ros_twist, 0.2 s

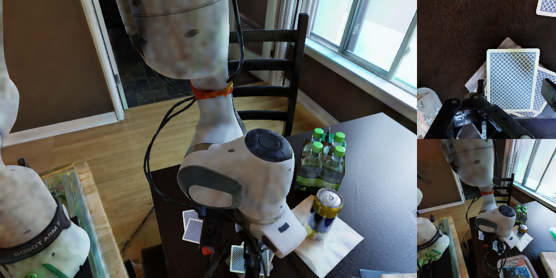R 361 -202 29, -1 0 -100, 64 77 0, 70. Camera 149 -400 623, 38 66 -65, 85 -53 -3

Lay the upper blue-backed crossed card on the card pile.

twist: {linear: {x: -0.045, y: 0.102, z: 0.109}, angular: {x: 0.01, y: 0.01, z: -0.12}}
gripper: {position: 0.071}
